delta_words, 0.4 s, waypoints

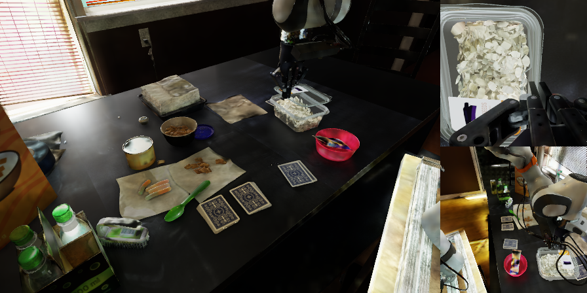R 203 367 757, 0 100 0, -91 -1 -41, 7. Camera 486, -2 60 80, 100 3 0

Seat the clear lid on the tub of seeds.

R left 2 down 1 away 3 tipaway 0 close 7
